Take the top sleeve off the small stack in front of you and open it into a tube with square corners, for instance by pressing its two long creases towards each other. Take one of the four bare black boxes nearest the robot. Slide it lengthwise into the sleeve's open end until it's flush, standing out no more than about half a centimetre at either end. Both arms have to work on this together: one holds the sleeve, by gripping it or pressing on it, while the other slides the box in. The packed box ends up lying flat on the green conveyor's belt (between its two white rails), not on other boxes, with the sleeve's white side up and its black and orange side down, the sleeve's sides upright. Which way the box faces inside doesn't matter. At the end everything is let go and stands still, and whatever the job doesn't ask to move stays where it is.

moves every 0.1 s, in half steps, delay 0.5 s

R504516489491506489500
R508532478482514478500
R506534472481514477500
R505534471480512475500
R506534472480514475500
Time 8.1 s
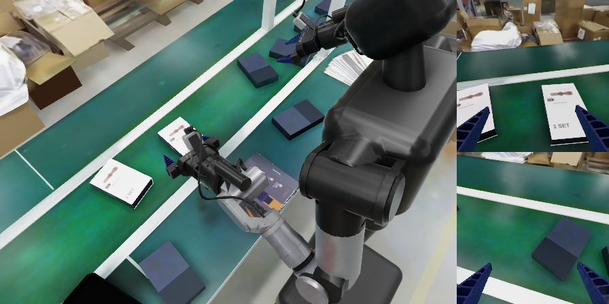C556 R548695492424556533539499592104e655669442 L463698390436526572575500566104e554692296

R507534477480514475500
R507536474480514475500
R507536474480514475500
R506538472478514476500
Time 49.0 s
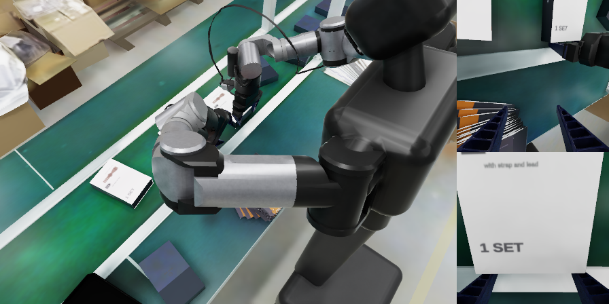C556 R517744455494600504563500578085e579653450 L500713412534582546548442566060e481626323

R509496492
R517490486
R529468482
R535446477
R534434472
R535434470
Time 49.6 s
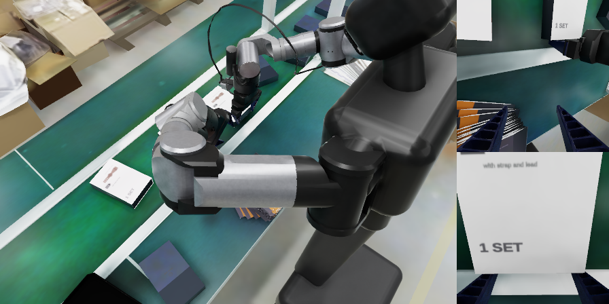C556 R517743454494600504564501577085e580652452 L500713412534582546548442566060e481626323

R536432471
R534430472
R519460485
R505488496
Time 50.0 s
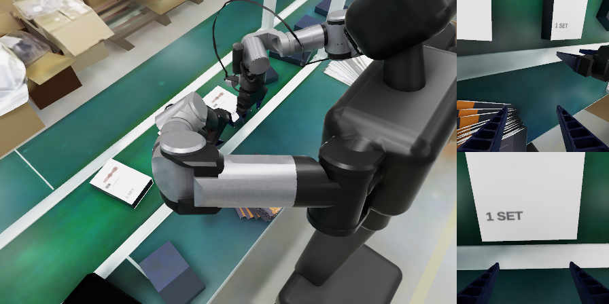C556 R523733450494600504564500577085e585650457 L500713412534582546548442566060e481626323

R504500502
R504502502
R504502502
R504500502
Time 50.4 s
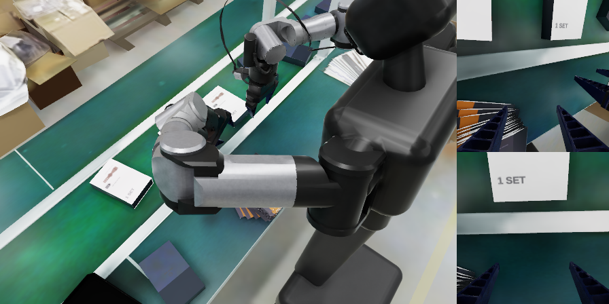C556 R528721445494600504563501578085e590645461 L500713412534582546548442566060e481626323

R504500502
hold
hold
hold
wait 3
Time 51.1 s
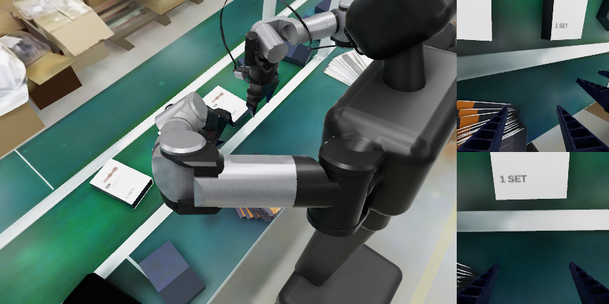C556 R529721445494600504563500578085e590645462 L500713412534582546548442566060e481626323

hold
hold
hold
hold
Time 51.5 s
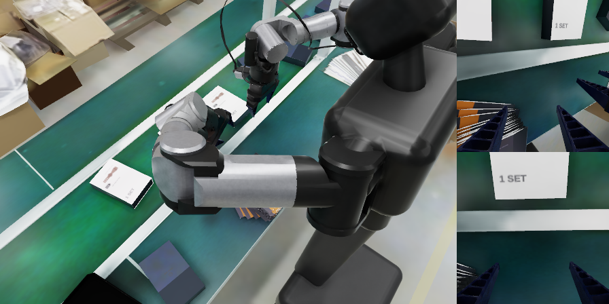C556 R529721445494600504563500577085e591645462 L500713412534582546548442566060e481626323

hold
hold
hold
hold
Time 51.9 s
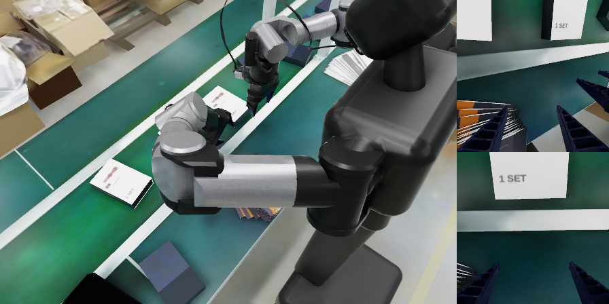C556 R529721445494600504563500577085e591645462 L500713412534582546548442566060e481626323

done
